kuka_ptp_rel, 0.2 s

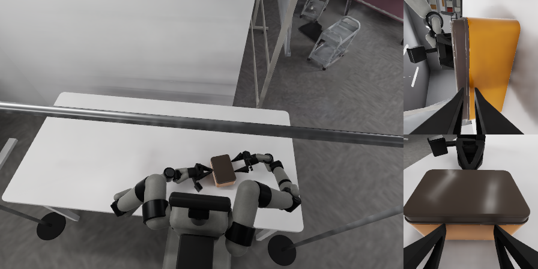R joints -21 50 -38 -72 32 -36 -90, 375 -172 62, -27 89 -36, 96 29 0, 61. L joints 3 48 -38 -116 -76 -31 7, 330 -35 66, 28 -93 -22, -6 21 -98, 13. Camera -191 -10 1275, 53 3 -85, 9 -100 2

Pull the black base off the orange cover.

R: PTP_REL {A1 0.33, A2 -0.20, A3 -0.26, A4 -0.44, A5 0.06, A6 -0.39, A7 0.29}
R: GRIP(62.7)
L: PTP_REL {A1 1.56, A2 -1.72, A3 1.96, A4 -0.19, A5 -0.60, A6 -1.50, A7 -1.50}
L: GRIP(15.0)
